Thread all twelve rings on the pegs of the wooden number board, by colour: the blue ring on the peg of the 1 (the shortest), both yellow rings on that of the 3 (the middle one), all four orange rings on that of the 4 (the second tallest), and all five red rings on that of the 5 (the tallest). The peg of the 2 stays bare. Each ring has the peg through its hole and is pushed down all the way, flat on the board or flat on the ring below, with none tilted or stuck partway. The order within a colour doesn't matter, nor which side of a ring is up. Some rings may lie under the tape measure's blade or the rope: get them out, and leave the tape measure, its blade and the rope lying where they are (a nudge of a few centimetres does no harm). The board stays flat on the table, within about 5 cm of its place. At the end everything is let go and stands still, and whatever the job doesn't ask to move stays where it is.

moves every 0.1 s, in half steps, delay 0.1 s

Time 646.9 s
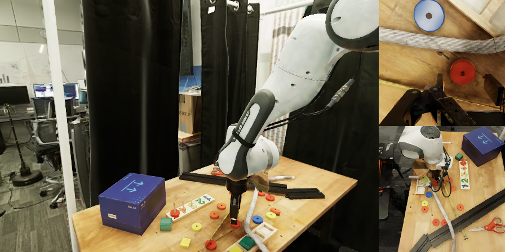C515 R538630411501600500469500405053e579481344

R500492496
R500494498
hold
hold
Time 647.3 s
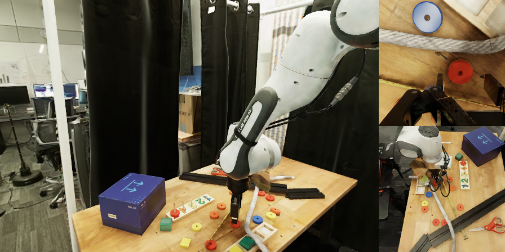C515 R538629410500600500468500405053e580480343

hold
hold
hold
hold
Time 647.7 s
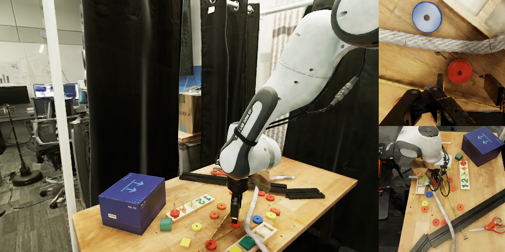C515 R538629410500600500468500405053e579480343

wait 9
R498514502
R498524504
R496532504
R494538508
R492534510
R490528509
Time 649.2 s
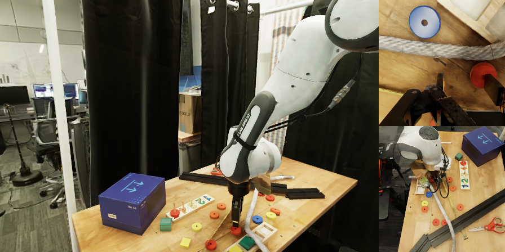C515 R539633409501600499468500405053e578481344

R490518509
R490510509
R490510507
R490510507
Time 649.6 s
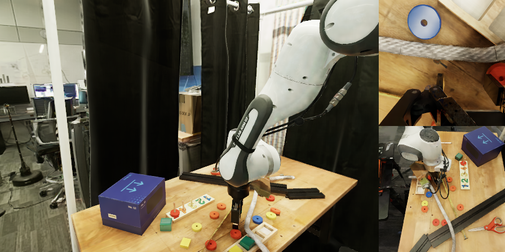C515 R539634410501600499468500405053e577482345

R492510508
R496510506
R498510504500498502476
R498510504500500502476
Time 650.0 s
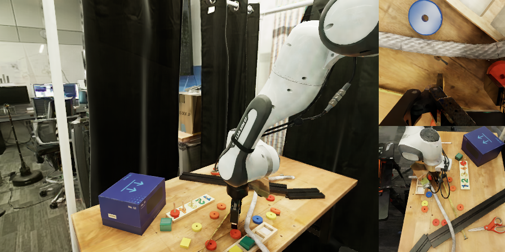C515 R538634410500600500469500405050e577483345

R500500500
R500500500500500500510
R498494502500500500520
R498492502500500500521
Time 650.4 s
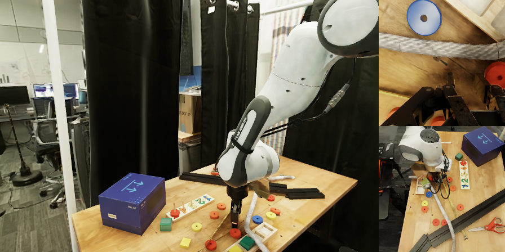C515 R538635410500600500468500405033e577483346

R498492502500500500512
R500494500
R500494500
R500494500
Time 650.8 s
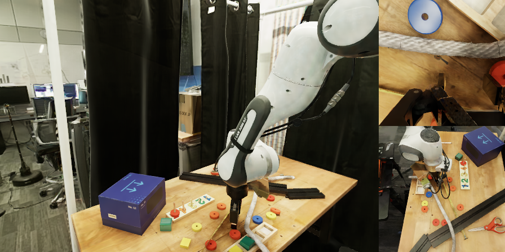C515 R538635410500600500468500405050e577483346

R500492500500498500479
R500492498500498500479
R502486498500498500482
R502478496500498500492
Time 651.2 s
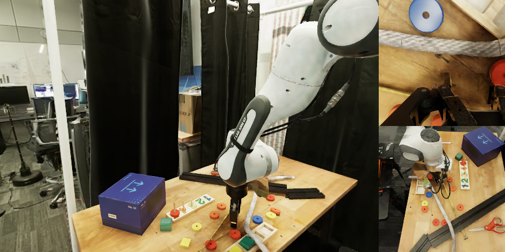C515 R538634411500600500468500405032e577483345

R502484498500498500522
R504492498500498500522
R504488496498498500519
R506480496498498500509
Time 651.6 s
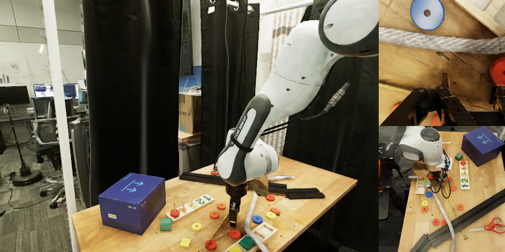C515 R537634411500600501468500405045e577482345

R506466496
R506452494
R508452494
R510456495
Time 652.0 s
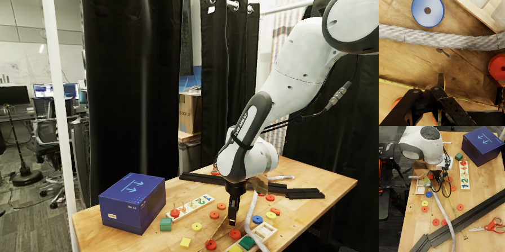C515 R536630411499600500468500405050e578481344

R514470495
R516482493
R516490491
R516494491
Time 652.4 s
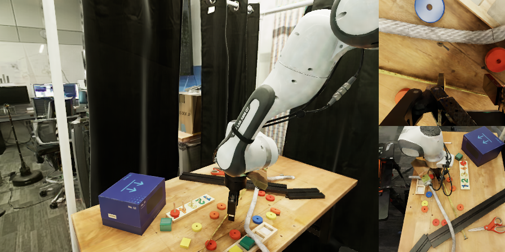C515 R536628412498600500469500405050e580480343

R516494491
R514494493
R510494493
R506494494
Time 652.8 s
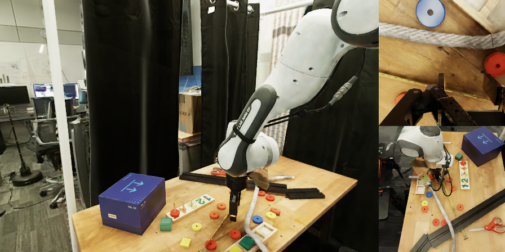C515 R537628411499600500470500405050e580479342

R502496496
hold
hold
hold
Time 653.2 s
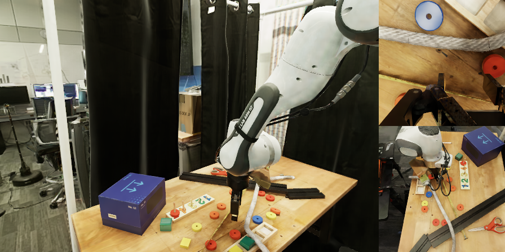C515 R538627410500600500469500405050e581478341

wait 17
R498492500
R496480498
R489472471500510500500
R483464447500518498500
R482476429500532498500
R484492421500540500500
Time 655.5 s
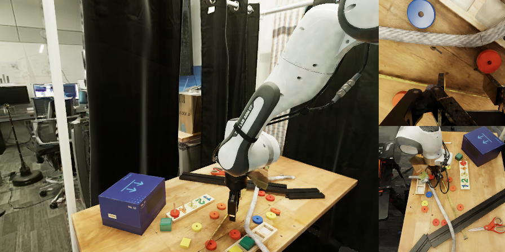C515 R536625408500600500464500407050e580478340

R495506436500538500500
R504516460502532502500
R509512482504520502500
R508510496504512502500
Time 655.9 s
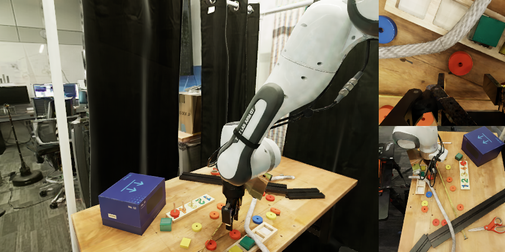C515 R533627398502600499449500414050e579477336

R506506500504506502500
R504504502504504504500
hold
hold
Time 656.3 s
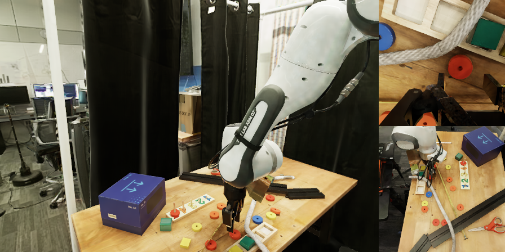C515 R534628398502600499446500416050e579477336

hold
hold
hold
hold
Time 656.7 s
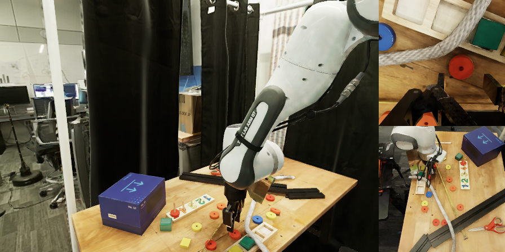C515 R534628398501600500445501416050e579477337

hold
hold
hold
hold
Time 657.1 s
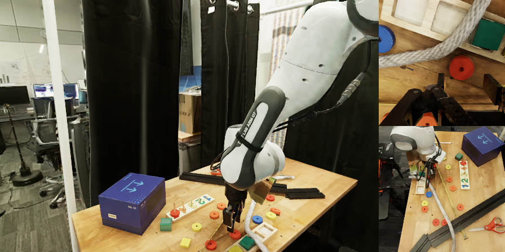C515 R534628398500600500444500417050e579477337

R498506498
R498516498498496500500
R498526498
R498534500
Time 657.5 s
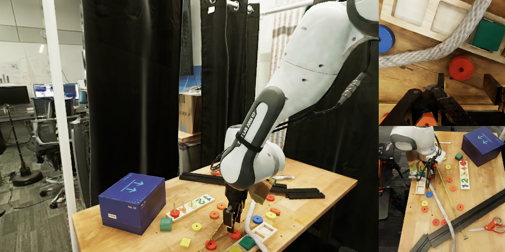C515 R534629398500600500445500416050e579477337

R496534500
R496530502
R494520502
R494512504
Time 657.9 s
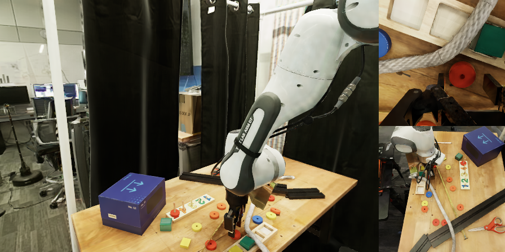C515 R535632397501600500446500416050e577479338

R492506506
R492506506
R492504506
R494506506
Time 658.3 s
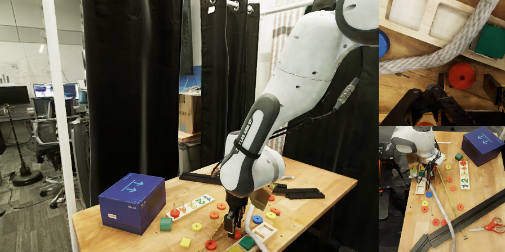C515 R535633397500600500446500416050e577479339

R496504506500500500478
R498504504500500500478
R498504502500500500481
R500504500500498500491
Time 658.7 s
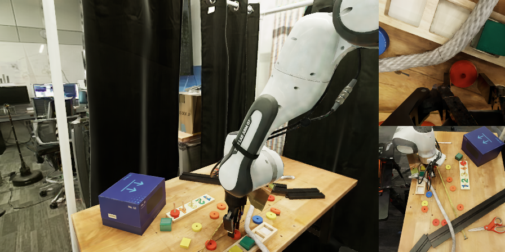C515 R534633398500600500446500416028e576480339

R504506498
R504506498
R504506498
R504506498
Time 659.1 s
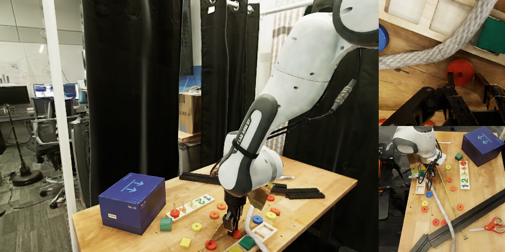C515 R534633398500600500446500416028e576480340

R504506498
R504506498
R504506498
R504506498
R504502498500500498519
R504496498500500498519
R504496498500500498516
R502494498500500498506
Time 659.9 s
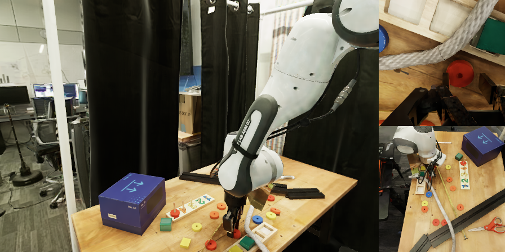C515 R534634398500600500446500416044e576480340

R502490500
R500486500
R500476502
R500466502
R500452500
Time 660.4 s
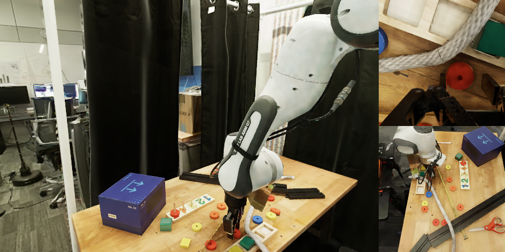C515 R534634398500600500446500416046e576480340

R502440500
R502438496
R504440492
R505452488
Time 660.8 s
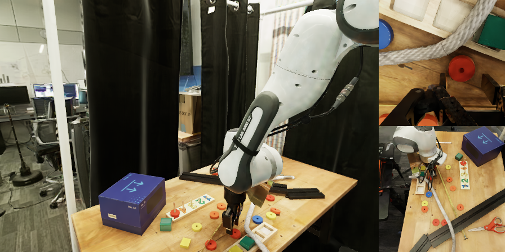C515 R533631400499600500447500415046e577479339

R507464486
R509472486
R511476487
R511476487
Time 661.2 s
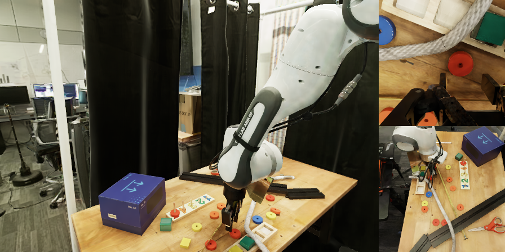C515 R533629400499600500447500415046e579478338

R511476487
R511476487
R509476486
R507478486
R505482488
R504488492
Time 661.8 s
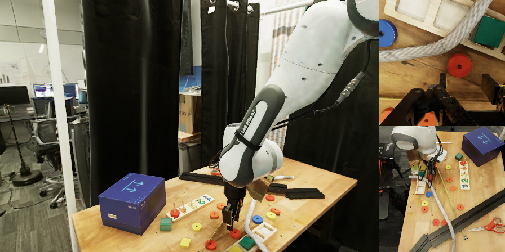C515 R534627399501600500447500415046e580477336

R504494496
hold
R500504502
R498506502
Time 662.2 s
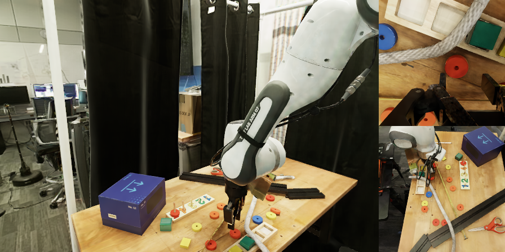C515 R534625398501600500446500416046e581475335

R498504504
R498504504
R498504504
R498504504
R498504504
R498504504
R498504504
R498504504
R498504504
R496504504
R496504504
R496502504
hold
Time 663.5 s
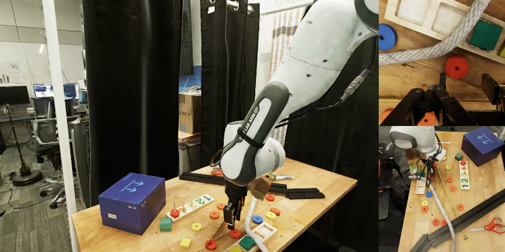C515 R534626398501600500446500416046e581476335

hold
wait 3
R502512502500502502500
R504526504500504504500
R504538506
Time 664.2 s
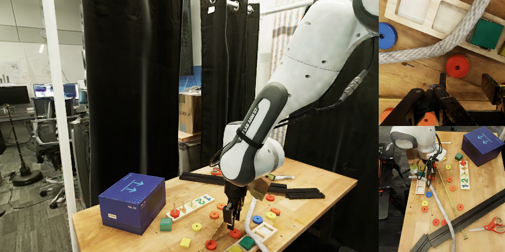C515 R534627398501600500446500416046e580477336

R504548504
R502542504
R500534504
R496520504
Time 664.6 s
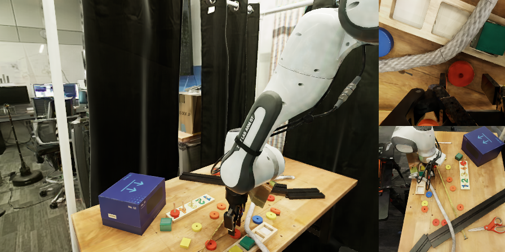C515 R535632398501600500445500417046e578479339

R496510506
R496502506
R498500504
hold
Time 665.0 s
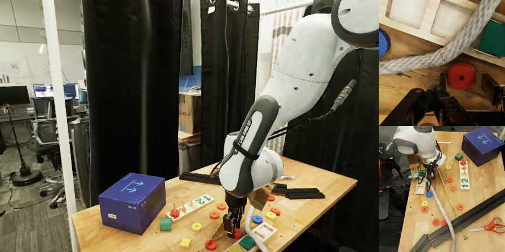C515 R535634398501600500445500417046e576480340

hold
R500500502500500502482
R502500502500500502482
R500502500500500500485
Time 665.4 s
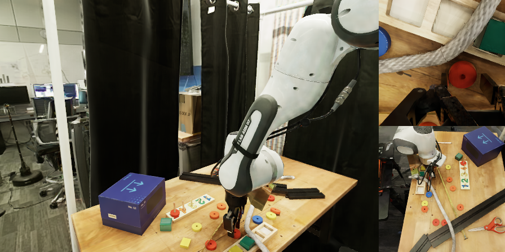C515 R535634399500600500445499417035e577480340

R500504500500500500494
R500504498500500500494
R500504498500500500494
R500504498
R502504498
R502504498
R502504498
R502504498
R502504498
R502504498
R502490498
R502478498
R502444496
R502412496500498500490
